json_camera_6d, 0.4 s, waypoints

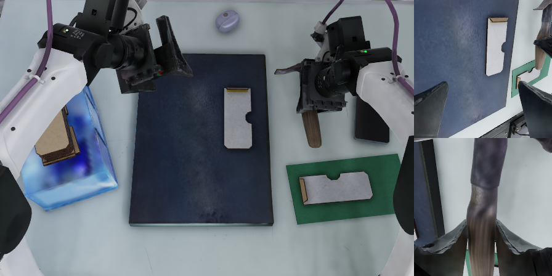R 218 -67 919, -20 5 98, 98 4 20, 31. L -74 -118 815, 51 -7 86, 83 -24 -51, 84. Camera 880, 0 -39 -92
{"right": {"position": [0.218, -0.067, 0.919], "rotation": [0.030, -0.998, 0.057, 0.979, 0.041, 0.200], "gripper": 0.031}, "left": {"position": [-0.074, -0.118, 0.815], "rotation": [-0.239, -0.969, 0.061, 0.825, -0.236, -0.513], "gripper": 0.084}}

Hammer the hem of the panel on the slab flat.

{"right": {"position": [0.180, -0.091, 0.863], "rotation": [0.276, -0.960, -0.048, 0.837, 0.215, 0.504], "gripper": 0.018}, "left": {"position": [-0.074, -0.118, 0.815], "rotation": [-0.238, -0.970, 0.052, 0.829, -0.231, -0.509], "gripper": 0.084}}
